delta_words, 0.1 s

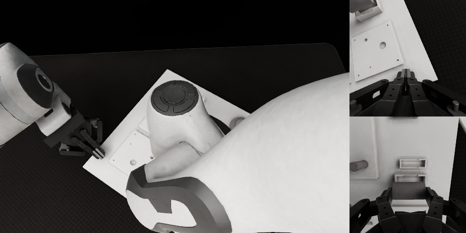R 0 702 251, 0 100 1, -55 1 -83, 54. L -194 741 322, 48 84 -27, -77 25 -59, 1. Camera 771, 0 87 50, 100 0 0

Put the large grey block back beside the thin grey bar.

R right 25 up 33 near 18 tipnear 1 close 40 L down 11 away 2 tipaway 0 close 1
